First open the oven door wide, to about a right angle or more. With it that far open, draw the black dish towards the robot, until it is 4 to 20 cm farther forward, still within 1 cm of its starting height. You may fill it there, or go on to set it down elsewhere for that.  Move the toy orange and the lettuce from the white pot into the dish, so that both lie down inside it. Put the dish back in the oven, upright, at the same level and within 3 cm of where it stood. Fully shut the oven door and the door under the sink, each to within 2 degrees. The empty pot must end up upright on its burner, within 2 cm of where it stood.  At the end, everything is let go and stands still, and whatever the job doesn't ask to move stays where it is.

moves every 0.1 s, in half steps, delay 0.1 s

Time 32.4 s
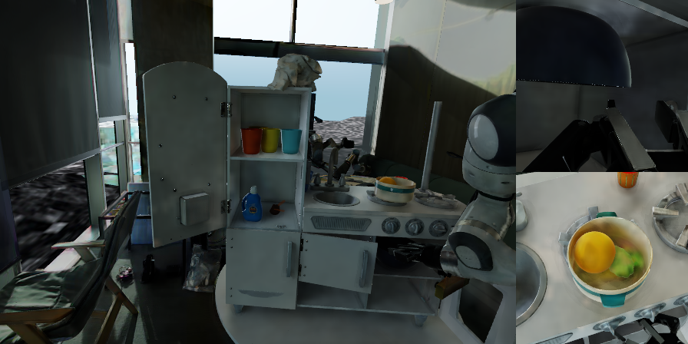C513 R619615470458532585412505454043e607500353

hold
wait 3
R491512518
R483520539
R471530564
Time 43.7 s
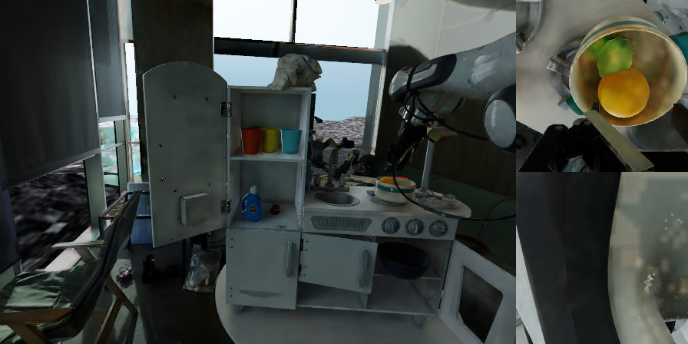C513 R615552482483596522421500439071e609496348

R501494494
R499496496
R498498494
R497498495
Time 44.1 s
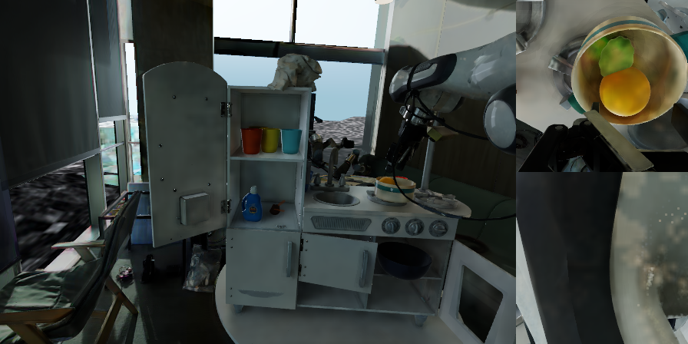C513 R616551482483596522421500439071e609496349

R497498495
R497498495
R497498495
R498500494
R499500496
R499502496
R499504496
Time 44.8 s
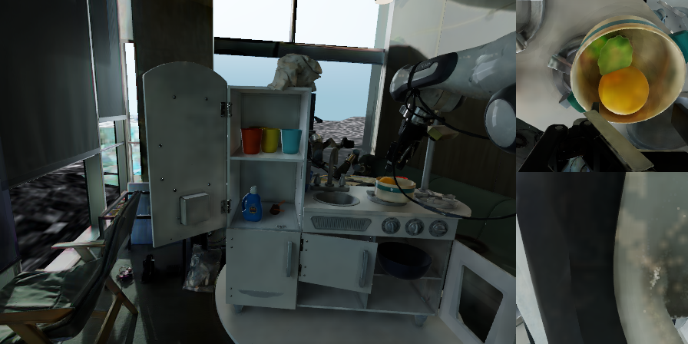C513 R615551482483596523421500439071e609496348

R498504497
hold
hold
hold
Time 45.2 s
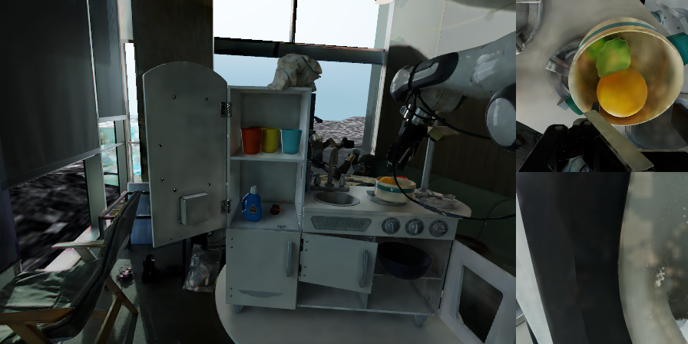C513 R615551481482596522421500439071e610496348

hold
hold
hold
R504500502
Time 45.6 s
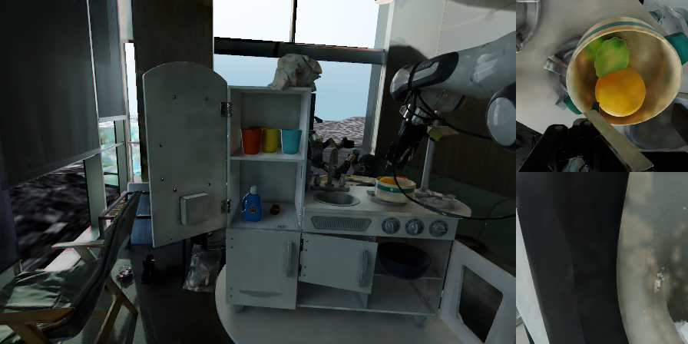C513 R615551481482596522421499439071e609495348

R504500502
R504524509
R503546515
R499574523
R493594529
R488592532
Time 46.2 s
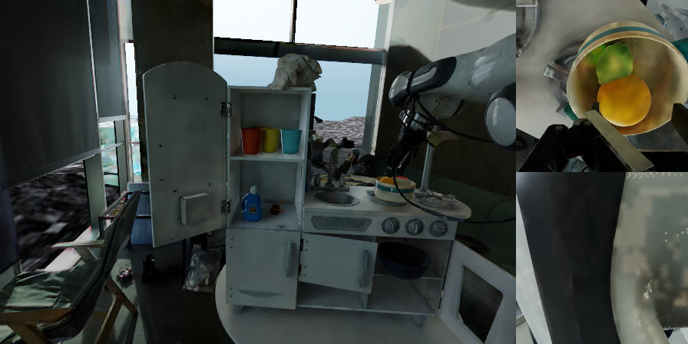C513 R615557482483596522420500440071e609496348

R485582532
R489552527
R493528522504496502500
R495510518505496504500
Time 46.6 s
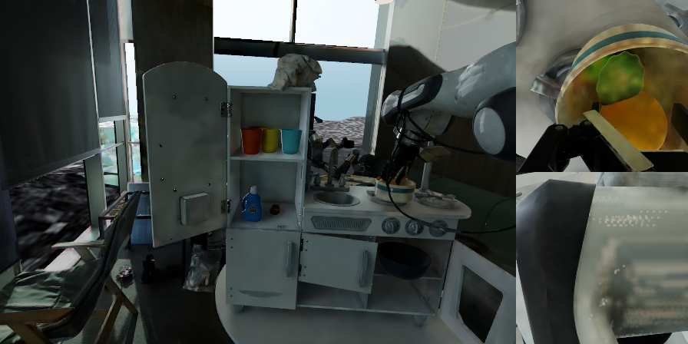C513 R614568484485596521420501440071e607498351

R496502515505496504500
R496502512503496505500
R496502512503498505500
R500504510
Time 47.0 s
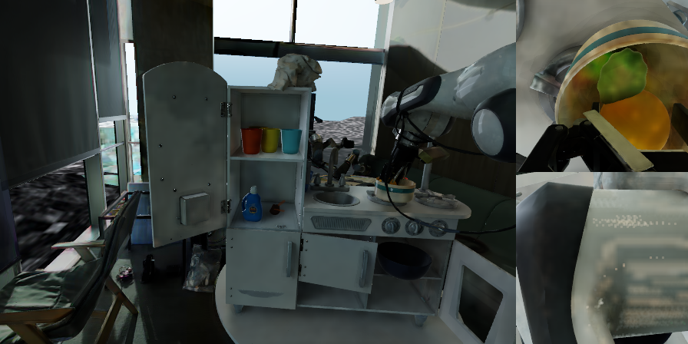C513 R613568485483596523421500439071e607499351

R503504508
R505506507
R506504505
R503502505
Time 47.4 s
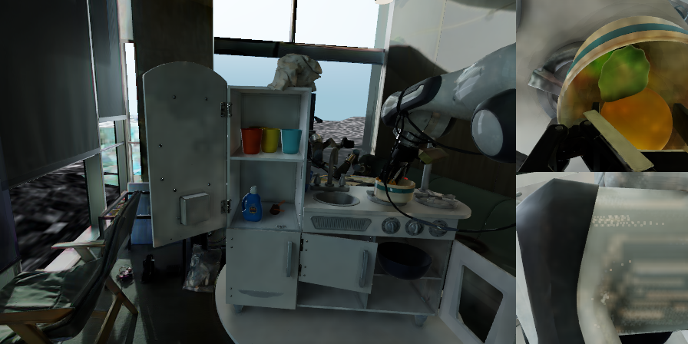C513 R613569485482596523421500439071e607499351

R502500503
R499498503
R499496503
R499496503
R499496503
hold
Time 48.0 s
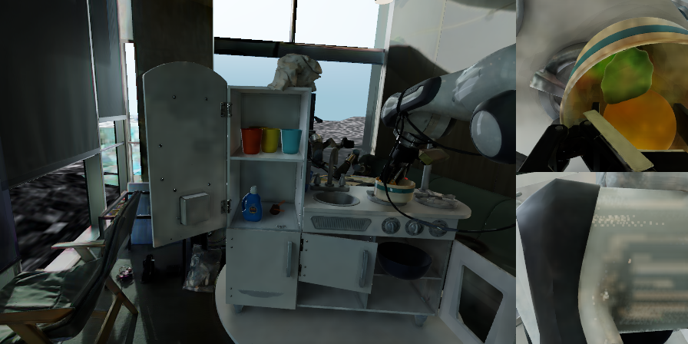C513 R614569486482596523421500439071e607499352

hold
hold
hold
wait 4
R499500498498500501460
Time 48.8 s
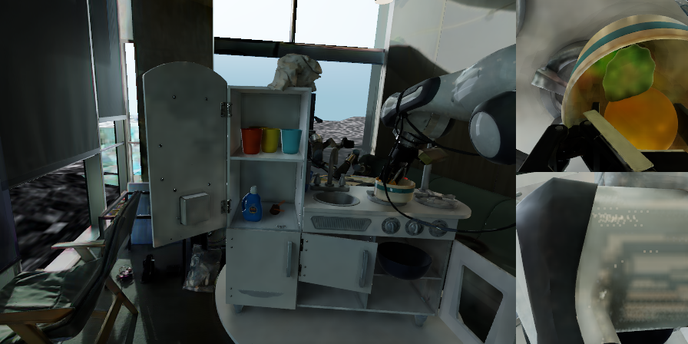C513 R614569486483596524421501439071e607499352

R499500498498500501460
R499500498498500501460
R499500498498500501460
R499502498500500500460
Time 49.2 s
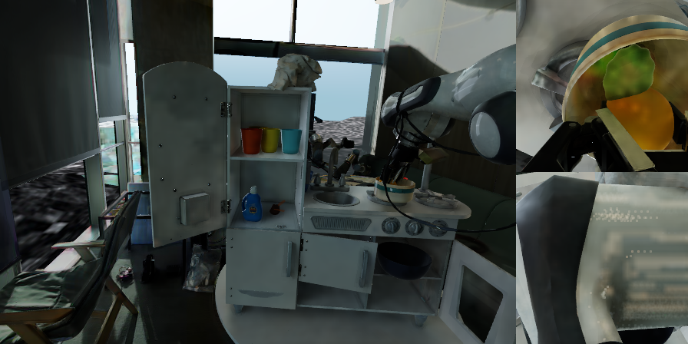C513 R614568486482596523421500439054e607499352

R499502498500500500460
R499502498500500500460
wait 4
R501480497
R501458494
R506424491
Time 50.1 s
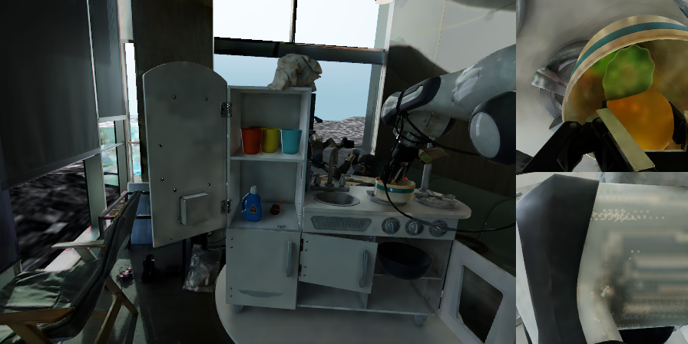C513 R614568486482596523421500439054e607499352

R509396489
R510390486
R510396483
R510428486
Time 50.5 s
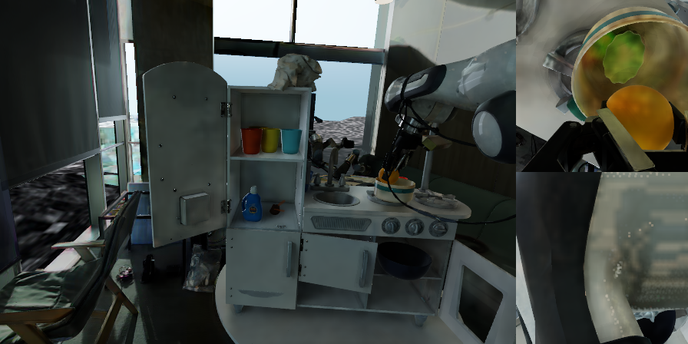C513 R614556485482595523422500438054e608499351

R509458489
R509482492
R510492493
R508494494
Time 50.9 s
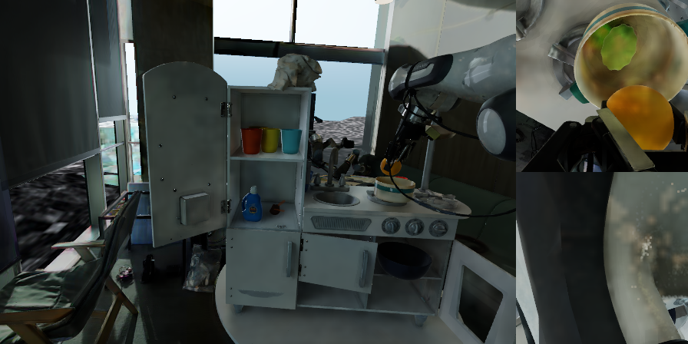C513 R614550485481595524422500438054e609498351

R508492494
R507492495
R502494496
R501496497
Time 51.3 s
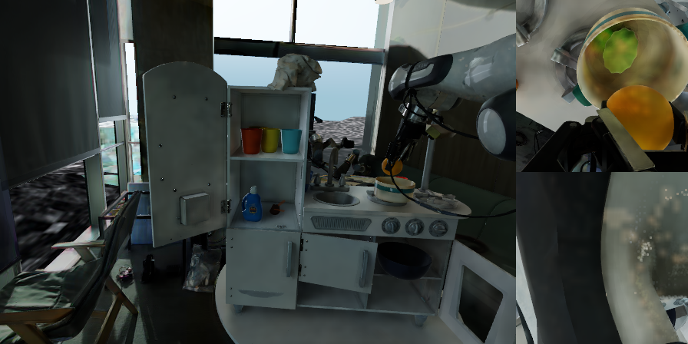C513 R615550484483596523421500439054e609498351

R498498497
R498498497
hold
hold
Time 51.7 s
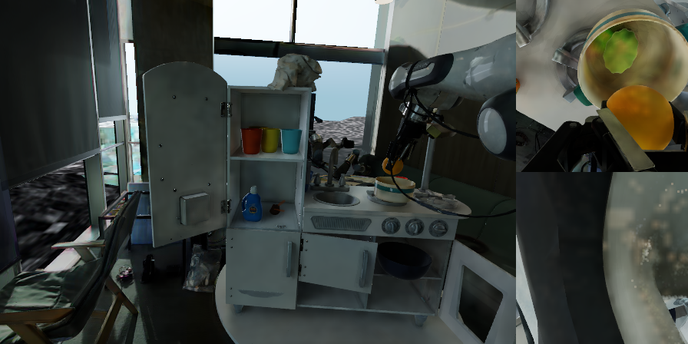C513 R615549484483596523421500439054e609498350

hold
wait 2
R495494482504498509490
R491486465507496517490
R486472437515494533490
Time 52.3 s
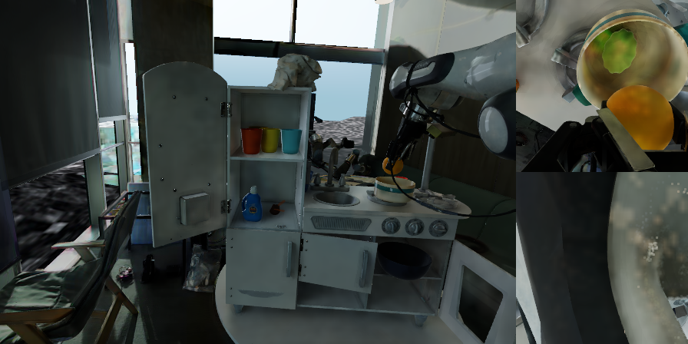C513 R615549483482596523421500439054e609496349

R481460416523490545490
R477460397530490554490
R474468382532490561490
R476490373535492561490
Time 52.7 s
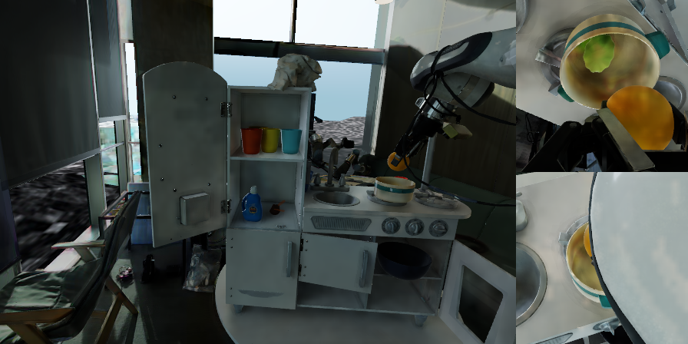C513 R615542473462587532423490437054e616487334

R479508371535494561490
R488546377538500559490
R496574381537508557490
R511608393535516551490
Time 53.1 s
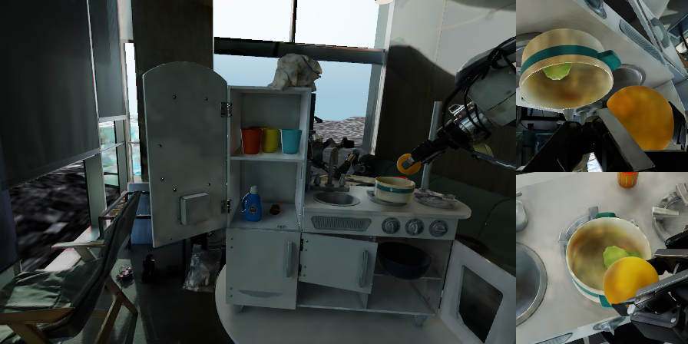C513 R613544459441570541428479434054e626480317

R524630404532522546490
R532642420524532539490
R536644436514542534490
R534634457501548526490
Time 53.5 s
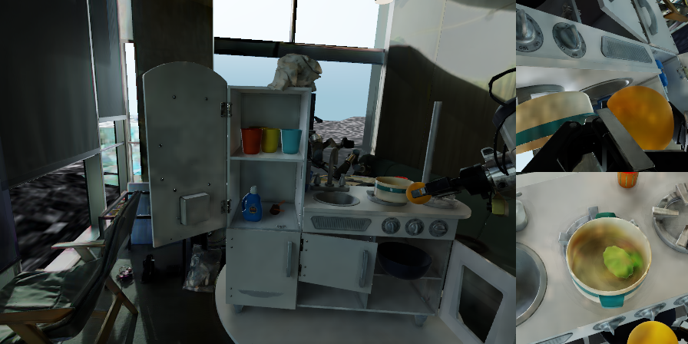C513 R615566443431545557428466440054e633479306

R531620474491552523490
R530608487485554517490
R534604496480554514490
R536606499476554511490
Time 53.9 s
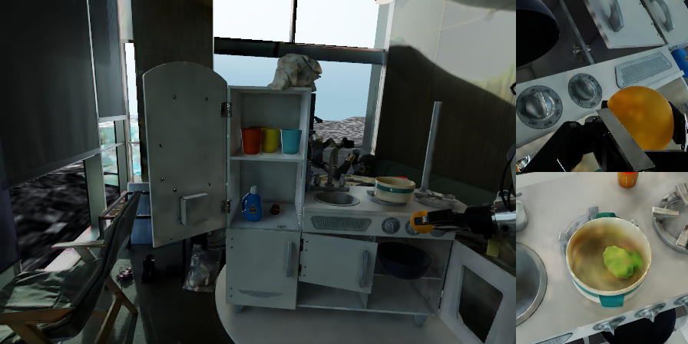C513 R616580438439540569422453458054e633479306

R538610503474554511490
R544618521477550499490
R548626538480544485490
R550616565489528464490
